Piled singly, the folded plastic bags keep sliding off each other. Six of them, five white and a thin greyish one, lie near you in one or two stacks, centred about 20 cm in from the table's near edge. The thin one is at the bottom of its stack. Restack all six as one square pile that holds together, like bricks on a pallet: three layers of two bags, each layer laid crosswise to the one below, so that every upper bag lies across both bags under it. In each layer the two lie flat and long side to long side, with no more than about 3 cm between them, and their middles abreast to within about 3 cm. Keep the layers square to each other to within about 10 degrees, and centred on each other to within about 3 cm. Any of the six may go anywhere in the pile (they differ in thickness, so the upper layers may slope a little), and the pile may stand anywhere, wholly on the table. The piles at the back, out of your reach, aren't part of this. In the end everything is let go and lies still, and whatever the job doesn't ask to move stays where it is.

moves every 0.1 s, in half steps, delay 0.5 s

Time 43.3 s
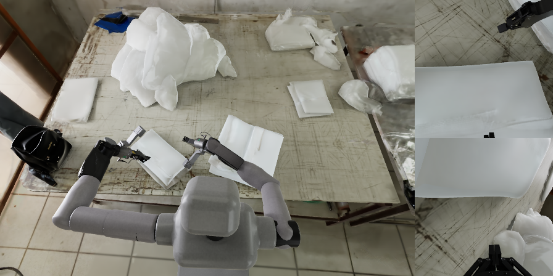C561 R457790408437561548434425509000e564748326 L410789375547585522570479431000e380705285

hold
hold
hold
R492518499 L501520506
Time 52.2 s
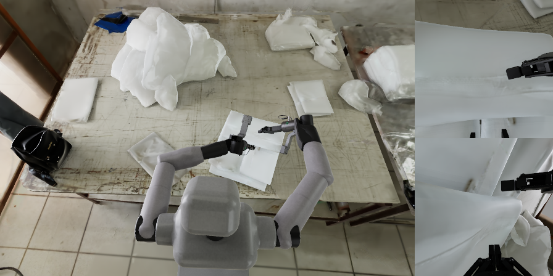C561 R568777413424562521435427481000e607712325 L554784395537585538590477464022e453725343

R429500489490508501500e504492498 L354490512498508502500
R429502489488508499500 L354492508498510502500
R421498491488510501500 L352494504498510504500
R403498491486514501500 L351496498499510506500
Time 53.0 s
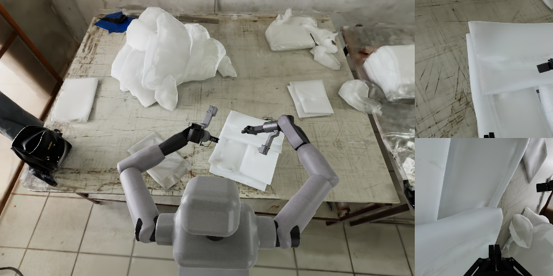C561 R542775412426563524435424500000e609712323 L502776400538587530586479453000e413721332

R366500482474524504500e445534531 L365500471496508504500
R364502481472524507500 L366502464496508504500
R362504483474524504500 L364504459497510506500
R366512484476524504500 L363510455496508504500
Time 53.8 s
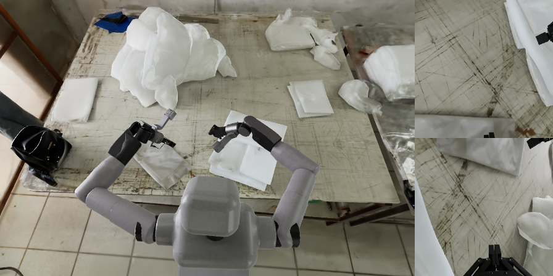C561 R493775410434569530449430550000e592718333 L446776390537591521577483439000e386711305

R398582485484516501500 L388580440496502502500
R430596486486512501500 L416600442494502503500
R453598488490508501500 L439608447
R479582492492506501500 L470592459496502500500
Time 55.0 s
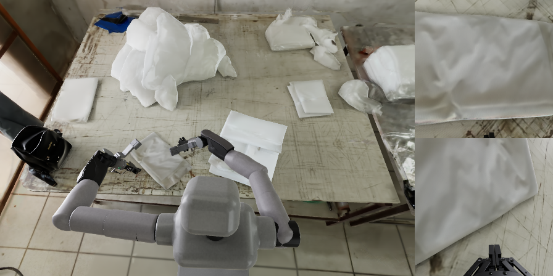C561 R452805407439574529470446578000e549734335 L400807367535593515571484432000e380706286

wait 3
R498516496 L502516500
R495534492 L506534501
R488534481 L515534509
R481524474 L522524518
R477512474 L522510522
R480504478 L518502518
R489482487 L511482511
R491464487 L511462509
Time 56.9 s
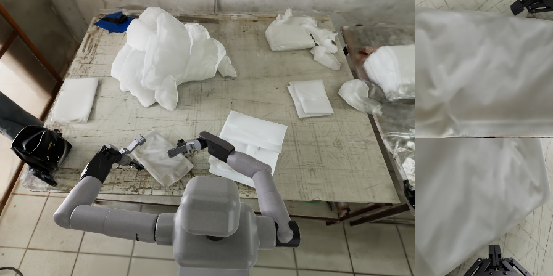C561 R454796401440575528469446578000e559733336 L408798369531594514575485436000e380705286

R578492479498488502500 L615488479502498498500
R576494479498488502500 L611490482502498498500
R578496479498490502500 L613490481504498498500e510536541
R580496478498490502500e557506465 L615490483504496498500e514544547
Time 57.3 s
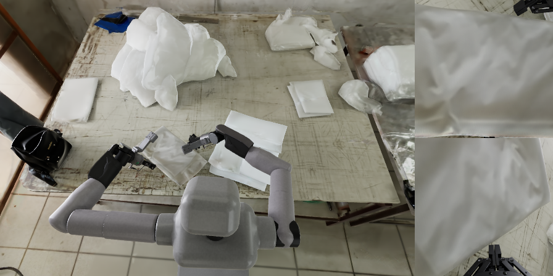C561 R475786400438575525464445576000e579729335 L431788365531593517579484441000e379704284

R590498477498488502500e558508458 L630492476502496496500
R596498479498488502500 L636492477504494496500
R602498476498488502500 L642490477504494496500
R602496476498488502500 L644492474502494496500
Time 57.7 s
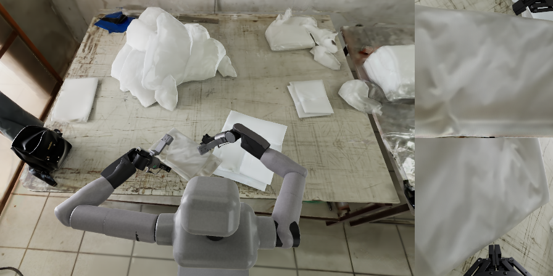C561 R492785398437575521459445573000e593728330 L451788361529594519583485445000e381708291

R604498476498486502500 L646490476504494496500
R604498476498486502500e536500460 L646488476504494496500e601566597
R604500476496488502500e533502463 L646488476504494496500e617558591
R602502478496488502500 L643490479502492496500
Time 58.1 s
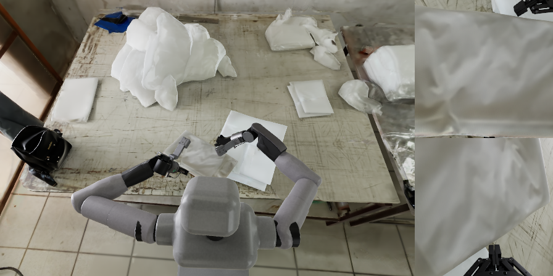C561 R514785396436575516454445570000e604728322 L475788356528594521586485452000e388718305

R596500479498488502500 L633490484502492496500
R589500482500490502500 L625490488504492496500
R563500486498492502500 L590492500506494497500e594458559
R543504490498494502500 L565494506508498499500e570468538
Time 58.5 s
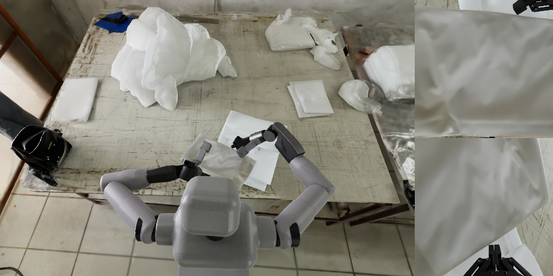C561 R537785393435575511448446566000e613725315 L502788350527594523589485458000e407728324

R515504493 L533494513506498499500
R499502492 L515492513
R491502491 L505492516
R491502491 L503492516
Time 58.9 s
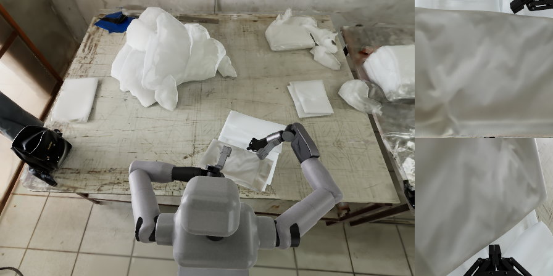C561 R556785390434575506444446563000e617724310 L525788344526594523591483463000e428730337

R489502493 L503492516
R489500493 L503492514
R489500493 L503492514
R489500491 L503492516
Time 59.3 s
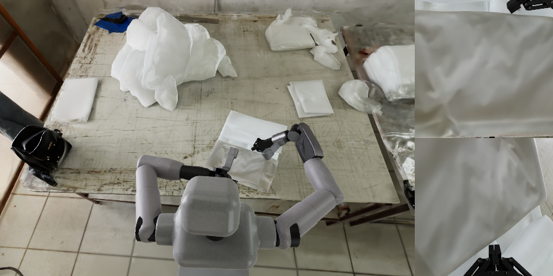C561 R560785390434575506444446563000e617724310 L529789344526594524592484463000e434728340

R489500491 L503492516
R489500493 L503492514
R489502493 L503492514
R489502493 L503492516
R489500493 L503492516
R491512491 L505504514
R491526491 L505516514
R491530491 L507518511
R491526491498494500500 L509514511504496498500e509480509
R491518491 L509508511504496498500e509472513
R489512493 L505502514
R494506503e495490513 L501494506
R499502510e490486521 L498490496
R501490510 L516484482509500505540e540478514
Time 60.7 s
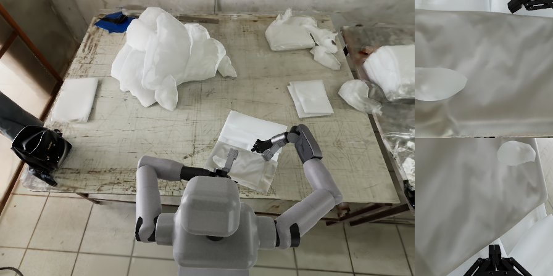C561 R560790390434575505443446562000e617725311 L529793344526594524592484464000e435728340

R503478512 L537482468511502513540e591454528
R503472508 L532486477513506515540
R503470506 L512494499513504515524
R502480504 L506498522509502509512
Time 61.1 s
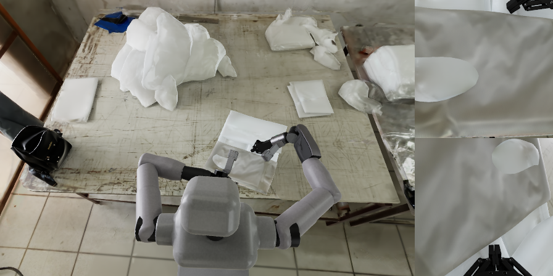C561 R559791390433574503443446562000e616724312 L529793344526593526592484465000e439724342

R502490502 L514496537
R500494500e504480502 L516498543
R500492500e504478504 L518496546
R504490502 L518494539
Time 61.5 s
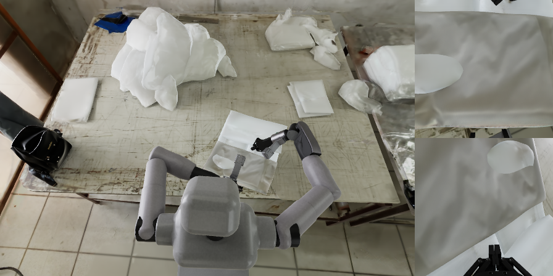C561 R560787392433575503443446562000e615722314 L534792339517593532593496463048e449718345

R502488502 L515494531e498510498
R502492500 L504490502e494514499
R502494500 L492486475
R506484497 L490468477499500494500
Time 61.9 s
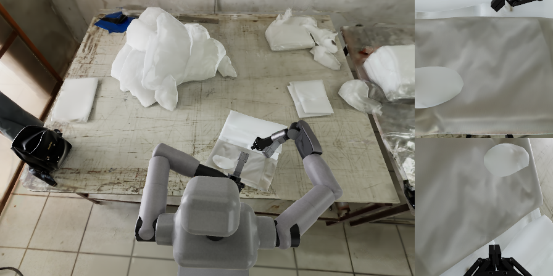C561 R559786392433574503443446562000e616720314 L536792345515593533593498462052e453714346

R512472497 L491452491499500490500
R524468494500500500540e515470489 L480450502501500490518
R533470489500500500540e519470484 L472454501501500490518
R547474484502502498540 L460460500499500488511
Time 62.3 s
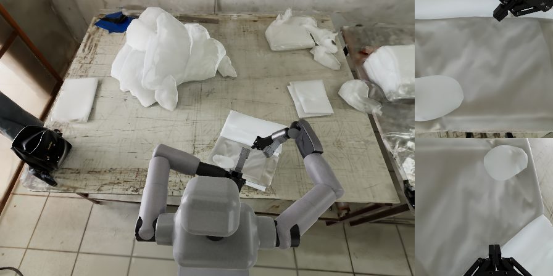C561 R560784392433575503443446561000e616718314 L536790347515593534593499463052e451715346

R552474481502502500540 L454460498501500488500
R556478477500500500529 L447464497501500488500e418474486
R558480478500500500515 L447466497501502488500e418472480
R554484481 L446474499501500492500
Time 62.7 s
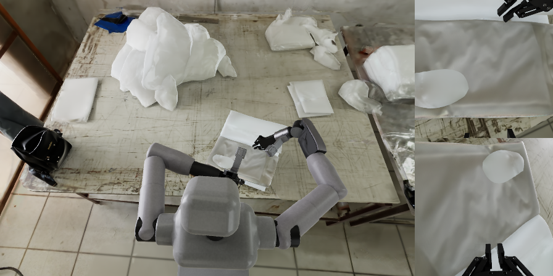C561 R563779390433574503443446562029e618715312 L532782346520592533593493463067e443712345

R553486483 L449478497499500494500
R539490486e511476487 L466482497499500494500
R527494491e507476491 L478486500
R516494497 L492492499
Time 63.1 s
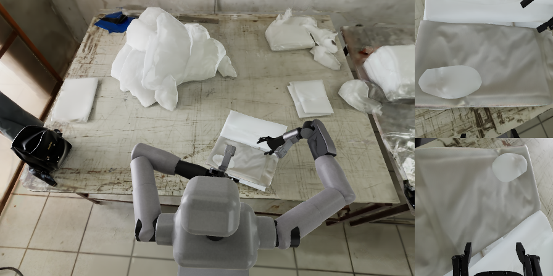C561 R573775386433574503442446561069e622712307 L522775345528590533592485463069e429709343

R506494501 L500494500
L502494502
L502494502
hold
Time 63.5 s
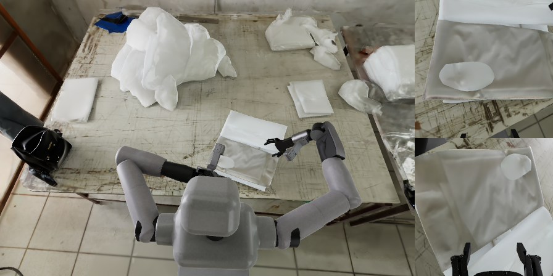C561 R581773383433574503443446561069e624710305 L515773345530590533591482464069e419707339

hold
hold
hold
hold
